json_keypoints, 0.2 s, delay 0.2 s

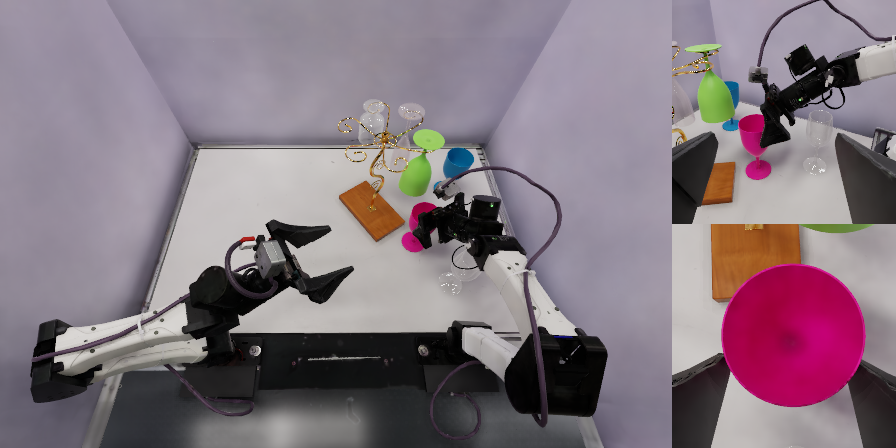R 310 -254 145, 71 42 -56, 50 -86 -2, 85. L 126 10 368, 43 -84 33, -89 -45 3, 85. Camera -110 10 853, 51 0 -86, 0 -100 0
{"right": {"points": [225.3, -304.7, 212.8, 284.1, -208.7, 146.0, 336.8, -299.2, 144.4]}, "left": {"points": [74.2, 111.2, 329.2, 79.4, -13.3, 369.7, 173.3, 34.3, 367.0]}}

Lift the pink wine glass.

{"right": {"points": [241.5, -297.3, 205.6, 302.5, -201.2, 140.5, 355.1, -292.9, 140.3]}, "left": {"points": [74.2, 111.3, 329.2, 79.2, -13.3, 369.8, 173.6, 34.5, 366.9]}}
